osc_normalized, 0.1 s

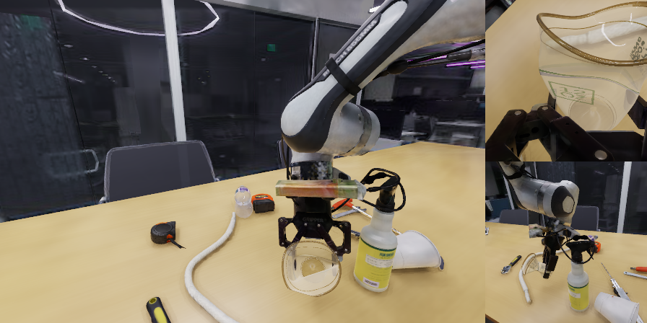R 421 123 77, -40 21 -89, 68 72 -13, 72. Camera 163 390 415, 87 -38 -30, -41 -91 -1

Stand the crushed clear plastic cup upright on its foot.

[0.000, 0.003, -0.016, 0.073, 0.070, 0.042, 0.27]
